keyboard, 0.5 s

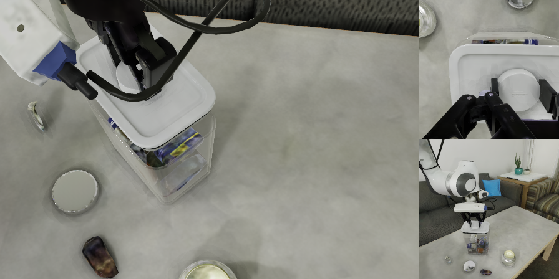R -82 373 269, 2 100 -2, -63 2 78, 51. Camera 579, -1 89 45, 100 1 0

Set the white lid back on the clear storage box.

> d3 f6 s3 x40
